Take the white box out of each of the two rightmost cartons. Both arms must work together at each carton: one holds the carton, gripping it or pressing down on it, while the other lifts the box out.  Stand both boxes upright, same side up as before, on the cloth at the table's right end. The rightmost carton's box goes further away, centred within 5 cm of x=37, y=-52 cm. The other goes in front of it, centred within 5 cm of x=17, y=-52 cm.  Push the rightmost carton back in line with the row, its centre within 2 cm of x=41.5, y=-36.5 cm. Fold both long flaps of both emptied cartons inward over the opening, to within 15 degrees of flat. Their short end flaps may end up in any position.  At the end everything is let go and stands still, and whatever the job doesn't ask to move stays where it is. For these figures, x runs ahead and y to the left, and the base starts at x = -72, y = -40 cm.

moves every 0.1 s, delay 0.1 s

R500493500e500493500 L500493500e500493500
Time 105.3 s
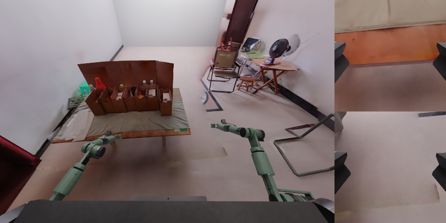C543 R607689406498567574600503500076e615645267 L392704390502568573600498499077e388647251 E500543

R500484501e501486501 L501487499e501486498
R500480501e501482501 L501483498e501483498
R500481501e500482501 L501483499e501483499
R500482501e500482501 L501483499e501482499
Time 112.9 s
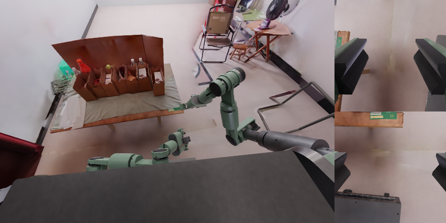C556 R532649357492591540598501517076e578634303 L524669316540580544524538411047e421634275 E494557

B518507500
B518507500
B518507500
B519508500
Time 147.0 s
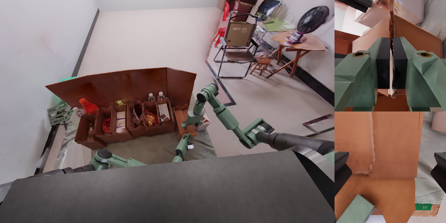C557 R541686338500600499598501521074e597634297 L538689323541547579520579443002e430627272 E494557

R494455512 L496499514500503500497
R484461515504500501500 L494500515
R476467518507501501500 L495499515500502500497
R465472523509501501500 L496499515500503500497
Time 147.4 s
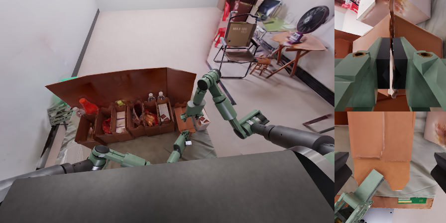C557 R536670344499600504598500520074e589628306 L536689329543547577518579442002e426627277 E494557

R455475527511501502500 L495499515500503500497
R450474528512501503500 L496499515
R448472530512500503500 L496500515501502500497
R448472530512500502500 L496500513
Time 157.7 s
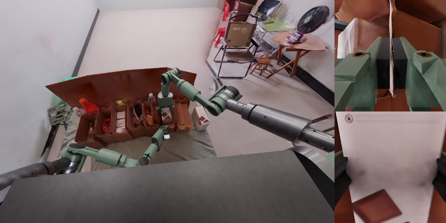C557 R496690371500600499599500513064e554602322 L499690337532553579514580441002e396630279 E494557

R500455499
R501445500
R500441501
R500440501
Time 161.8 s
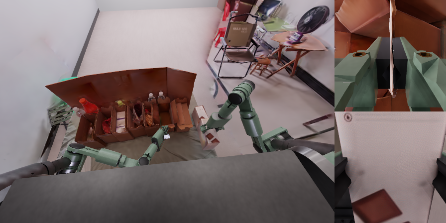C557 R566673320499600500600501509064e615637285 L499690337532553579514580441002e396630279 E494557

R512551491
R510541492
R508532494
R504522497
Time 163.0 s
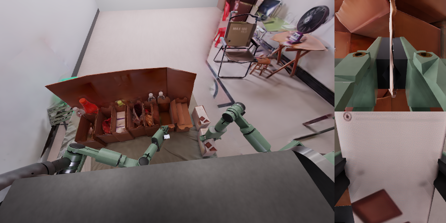C557 R572701316500600500600500509071e628637268 L499690337532553579514580441002e396630279 E494557

hold
hold
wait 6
R500494500
R500488500
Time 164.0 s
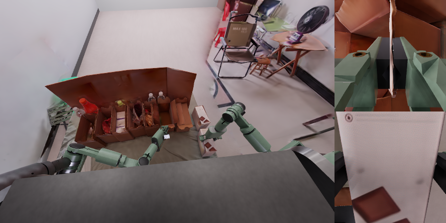C557 R572700316500600500600500509073e628637269 L499690337532553579514580441002e396630279 E494557

R500475500
R500465500
R497465504
R495468507
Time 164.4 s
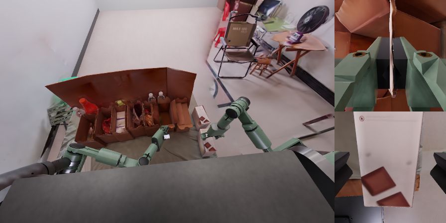C557 R572688316500600500600500509073e625637274 L499690337532553579514580441002e396630279 E494557

R491475515502500500500
R487482521503500499500
R481491530505499499500
R476496538506499499500
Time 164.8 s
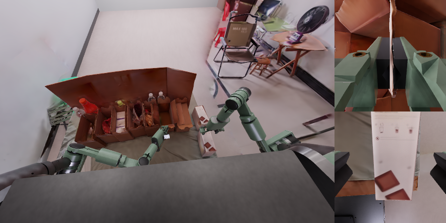C557 R568680323501600503600499509073e619637283 L499690337532553579514580441002e396630279 E494557

R471498545506499498500
R467498552507499498500
R466497554508499498500
R466497554508499498500
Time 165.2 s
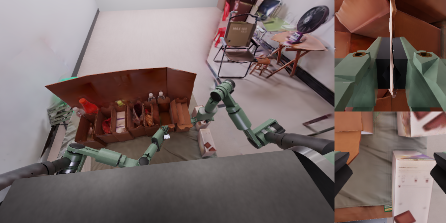C557 R555680343504599512599495510073e608634296 L499690337532553579514580441002e396630279 E494557

R467497551508499499500
R470497547507498498500
R476498537505499498500
R481500528504499499500e480493508
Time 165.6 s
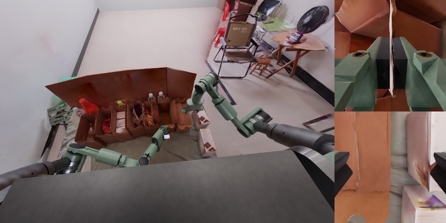C557 R540679366506597524599491511073e596629307 L499690337532553579514580441002e396630279 E494557

R486509518e487498500
R490516510
R493523504
R494528500
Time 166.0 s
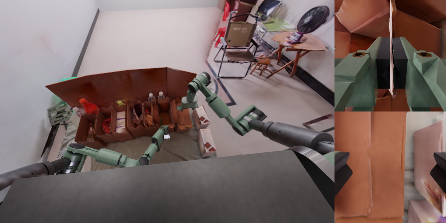C557 R536686371506596526599490512073e591628308 L499690337532553579514580441002e396630279 E494557

R493520498
R493510499
R490502499
R488497498
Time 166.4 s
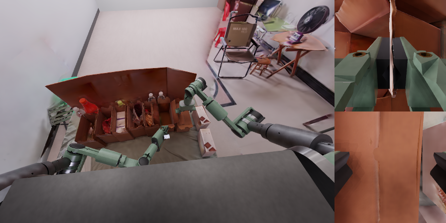C557 R533692370507597525599490512073e588629306 L499690337532553579514580441002e396630279 E494557

R483492498
R479489498
R476491497
R476495497
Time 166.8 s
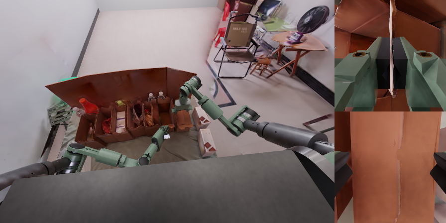C557 R524688369506596525599490512073e581627307 L499690337532553579514580441002e396630279 E494557

R476500498
R476504498
R480511497
R483516498
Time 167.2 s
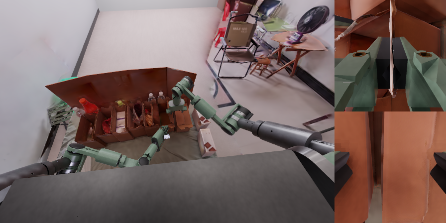C557 R516690368507597525599490512073e575625307 L499690337532553579514580441002e396630279 E494557

R490515499
R495513499
R498507499e503499503
Re504499504
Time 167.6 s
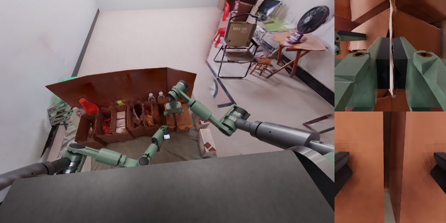C557 R512696367507596526599490512073e572624306 L499690337532553579514579441002e396630279 E494557

R500494501
R500489501
R498480500
R497473500
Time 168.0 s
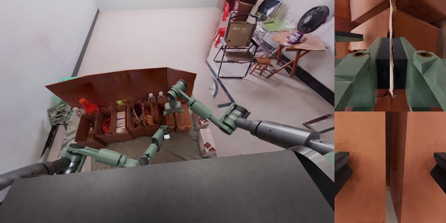C557 R511693367507596525599490512073e572624308 L499690337532553579514580441002e396630279 E494557

R491476499
R486480499e492489511
R477487498e486487510
R471492497
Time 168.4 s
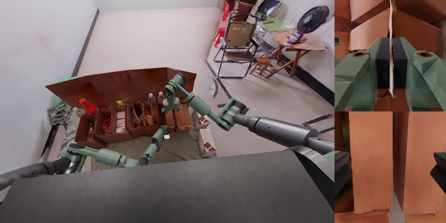C557 R506683367507596525599490512073e566619311 L499690337532553579514580441002e396630279 E494557

R462495495
R454496495
R457496495
R463496496
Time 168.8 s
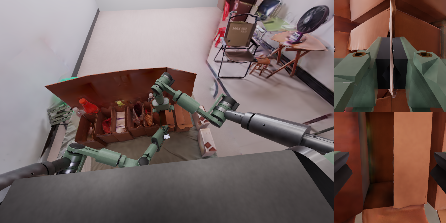C557 R491682365507597525599490512073e555612312 L499690337532553579514580441002e396630279 E494557

R475497497
R484497498
R492498499
R498499500
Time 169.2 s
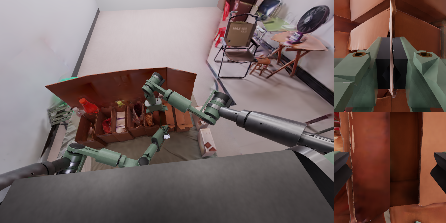C557 R481681364507597525599490512073e546606311 L499690337532553579514580441002e396630279 E494557

hold
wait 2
R496504499501500500500
R493508498502500500500
R494510499
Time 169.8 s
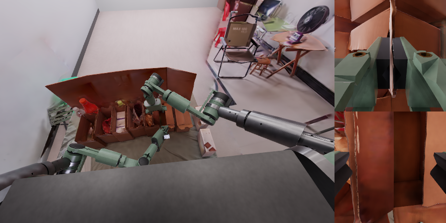C557 R480683363507596527599490512073e545606310 L499690337532553579514580441002e396630279 E494557

R497511500
R499506500
hold
hold
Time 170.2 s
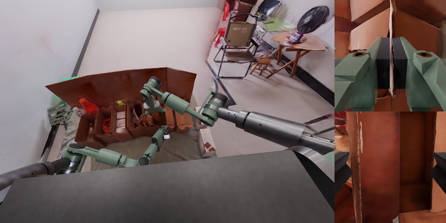C557 R479686363507596527599490512073e544606309 L499690337532553579514580441002e396630279 E494557

hold
R501503500
R501506500
R500507500
R500508500
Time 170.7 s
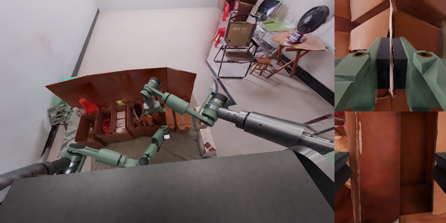C557 R479688364506596527599490512073e544606309 L499690337532553579514580441002e396630279 E494557

R500507500
R500508500
R499508500
R499507500
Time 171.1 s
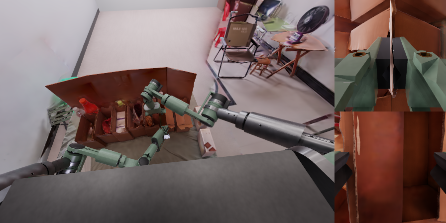C557 R479692364506596527599490512073e543606308 L499690337532553579514580441002e396630279 E494557

R500503500
hold
hold
hold
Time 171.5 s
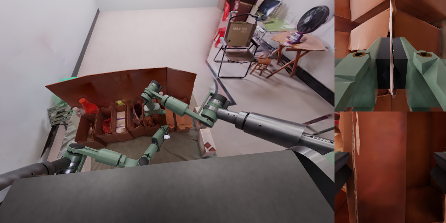C557 R478693363506596527599490512073e543606308 L499690337532553579514580441002e396630279 E494557

R503498500499500500500
R507496501
R509493502
R509491501
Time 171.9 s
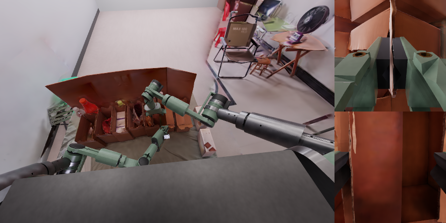C557 R480691363506596526599491512073e546607309 L499690337532553579514580441002e396630279 E494557

R515489502
R519488503
R523493503
R524495503
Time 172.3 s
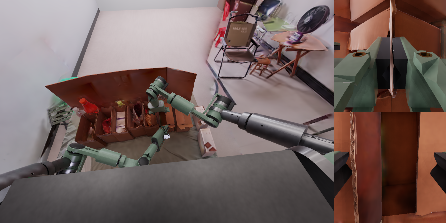C557 R488686365506596527599490512073e552612310 L499690337532553579514580441002e396630279 E494557

R525499503
R525502503
R523507503e522508506
R522511502e522508506
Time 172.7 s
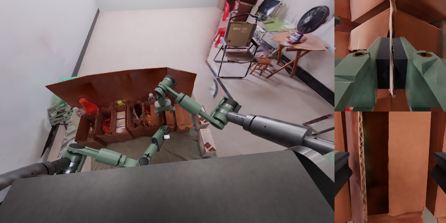C557 R498687366506596527599490512073e561617311 L499690337532553579514580441002e396630279 E494557

R518516502
R514519502
R509517501
R504514500
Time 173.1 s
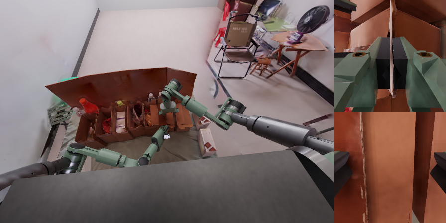C557 R504694367506596527599490512073e567620311 L499690337532553579514580441002e396630279 E494557

R501507500
hold
R499496500
R498490500
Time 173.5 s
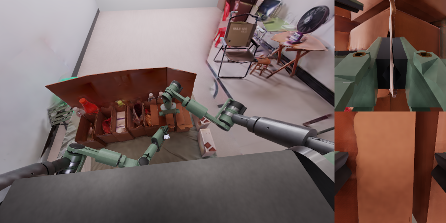C557 R504696367506596526599490512074e568620311 L499690337532553579514580441002e396630279 E494557

R496482500
R494475500e496490511
R495480499e497491510
R496486500
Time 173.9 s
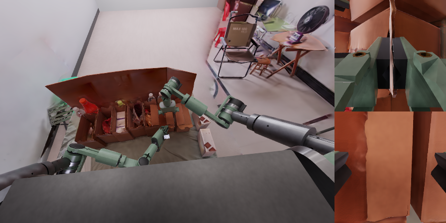C557 R502687366506596527599491512074e567618313 L499690337532553579514580441002e396630279 E494557

R499493500
R500498500
R500499500
hold
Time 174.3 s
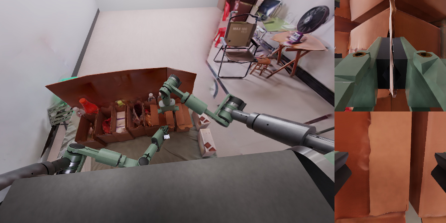C557 R502686366506596526599490512074e566617314 L499690337532553579514580441002e396630279 E494557

R497499500499503501493
R495500499499506502493
R491499498500511503487
R486498496501515505487
R481497495501520507487
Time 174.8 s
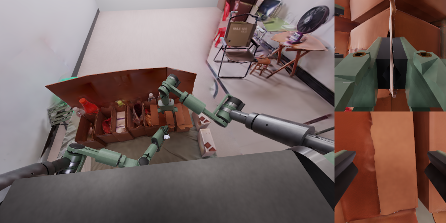C557 R499685366506597525600495495059e562616312 L499690337532553579514580441002e396630279 E494557

R479498494500524508487
R476498494500525508487
R475497494500525508487
R476497493500525509487
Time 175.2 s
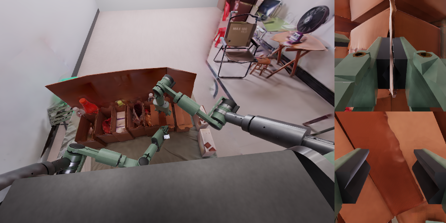C557 R489685363504597523590507457038e555614309 L499690337532553579514580441002e396630279 E494557

R476497493501526509487e485492496
R476498494501526508487e485490497
R476497495500526509487
R476497494500526509487
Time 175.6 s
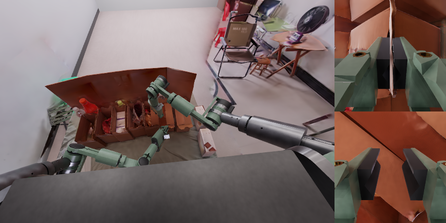C557 R479684361500597523562518424018e548610307 L499690337532553579514580441002e396630279 E494557

R476497494500525508489
R476497494501524508492
R478496495501523508495
R482498497500518506500
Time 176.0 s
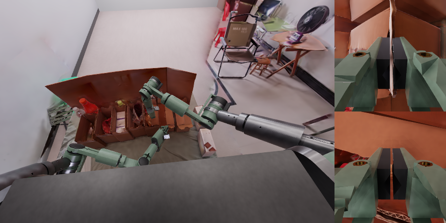C557 R469683358497597524525524406000e543606308 L499690337532553579514580441002e396630279 E494557

R486499498500514505500
R487507498501508503500
R487516498
R493516502
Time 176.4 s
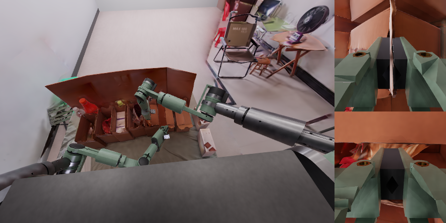C557 R463688356496597525511525404000e541602313 L499690337532553579514580441002e396632279 E494557

R497515503
R499518500 L500502500
R500516500
R499509500 L499498500
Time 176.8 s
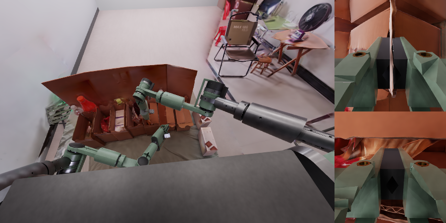C557 R461687361496597526511526404000e539597319 L499684340533552578514580441002e394630285 E494557

Re499510499 L499496500e499511501
Re499509499 L500496500e499510500
R500502500
L500496500
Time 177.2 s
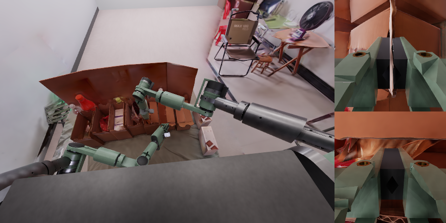C557 R465686363496597526510526404000e543599320 L502682342533552578514579441002e398631287 E494557

L499496500
L500497500
hold
hold
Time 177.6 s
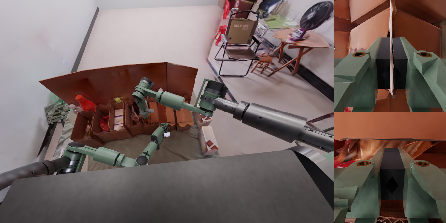C557 R465686363496597526510526404000e543599320 L502682342533553578513579441002e397631287 E494557

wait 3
R502501500
R503501501
R504501501
R503501500
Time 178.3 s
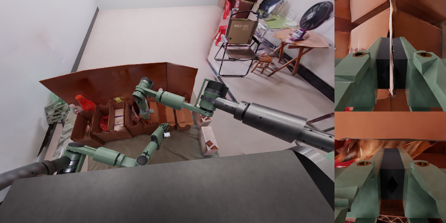C557 R466685362496597525511526404000e543599320 L502682342533553578513579441002e397631287 E494557

R502501500e499508491
R503501500e499509490
R505502501
R503501500
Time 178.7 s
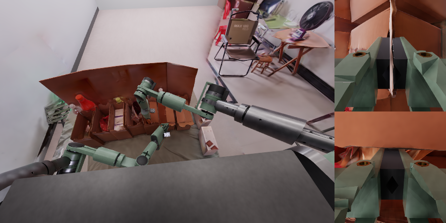C557 R467685363496597526511526404000e544602319 L502682342533553578513579441002e397631287 E494557

R503501501
R503501501
R504501501e500505494
R503501500e498505492
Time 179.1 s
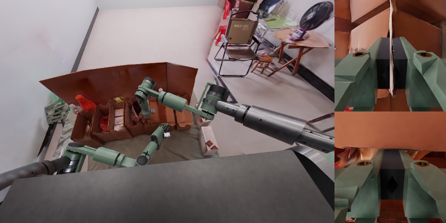C557 R468685363496597526511526404000e545603318 L502682342533553578513579441002e397631287 E494557

R503502499
R503501500
R504501501
R503501501
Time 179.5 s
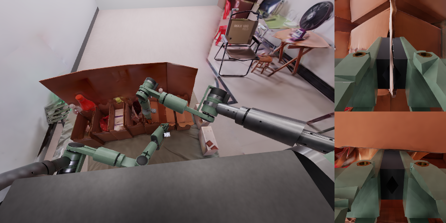C557 R469685363496597526511526404000e546604317 L502682342533553578513579441002e397631287 E494557

R500500500
R500500500
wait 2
R502497500
R504494500
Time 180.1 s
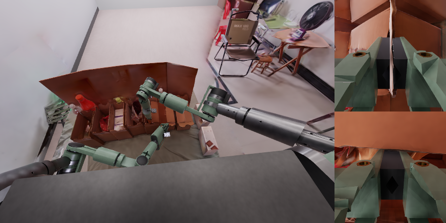C557 R469685363496597526511526404000e546605317 L502682342533553578513579441002e397631287 E494557

R506491501
R507489501
R509490501
R510490501e505507498
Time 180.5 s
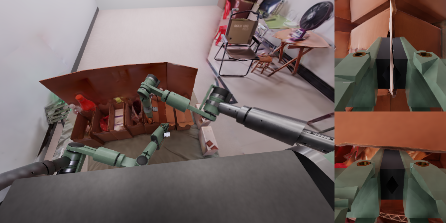C557 R472680363496597526511526404000e550606319 L502682342533553578513579441002e397631287 E494557

R516490502e509510498
R521490502
R520495503
R516498503
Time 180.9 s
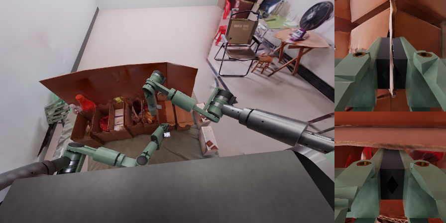C557 R480676364496597526511526404000e554610320 L502682342533553578513579441002e397631287 E494557

R509500502
R502501500
hold
hold
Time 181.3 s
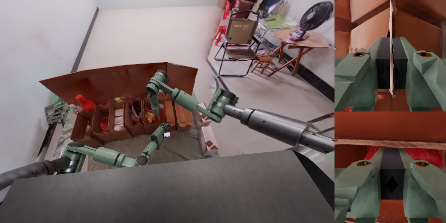C557 R482676365496597526511526404000e557611320 L502682342533553578513579441002e397631287 E494557

hold
R500495500 L499501500500500500527
R499489500 L499501500500500500527
R498477500 L500500500500500500523
